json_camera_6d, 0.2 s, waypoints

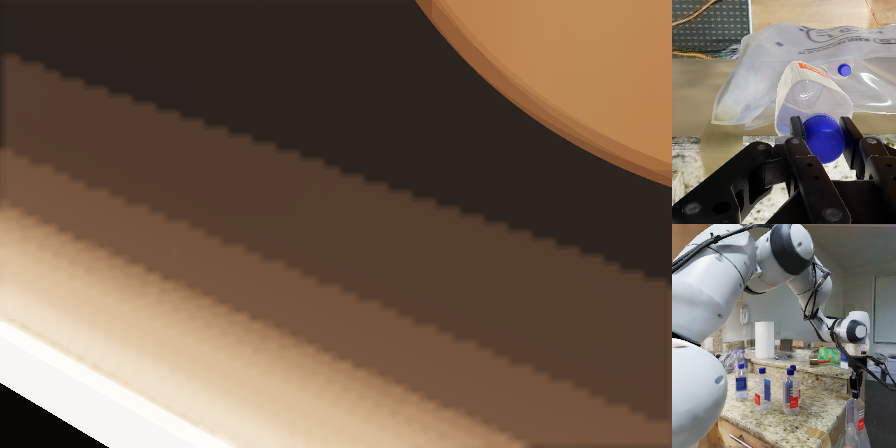R -94 -235 1355, 0 79 62, 86 32 -41, 31. Camera 741, 0 -78 -63
{"arm": {"position": [-0.094, -0.235, 1.355], "rotation": [0.517, -0.530, 0.672, 0.856, 0.319, -0.406], "gripper": 0.031}}

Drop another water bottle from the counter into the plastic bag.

{"arm": {"position": [-0.099, -0.234, 1.365], "rotation": [0.513, -0.540, 0.667, 0.858, 0.323, -0.399], "gripper": 0.000}}
